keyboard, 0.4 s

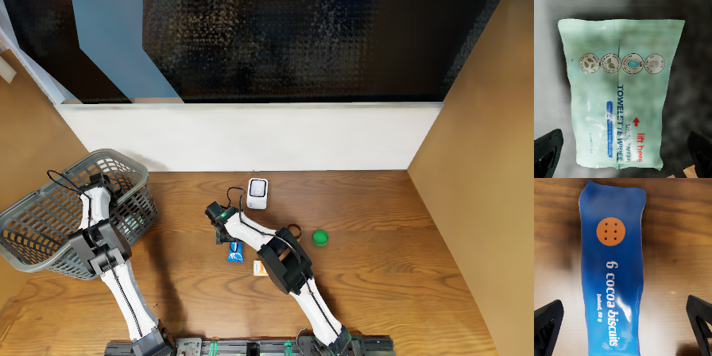R -114 866 415, 5 96 28, 100 -6 3, 96. L -565 842 495, -1 98 19, 83 -10 55, 96. Camera 916, 0 77 64, 100 0 0

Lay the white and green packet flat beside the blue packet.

R> f2 L> f6
